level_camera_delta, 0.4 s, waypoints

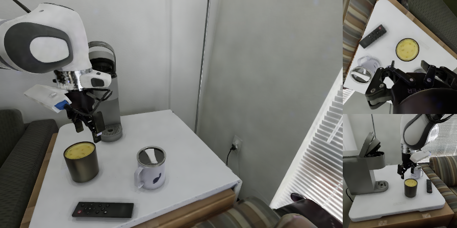R -247 308 424, 0 100 -1, -84 0 54, 89. Camera 442, 2 45 89, 100 -5 0

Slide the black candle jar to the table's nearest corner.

R498553502501500500500
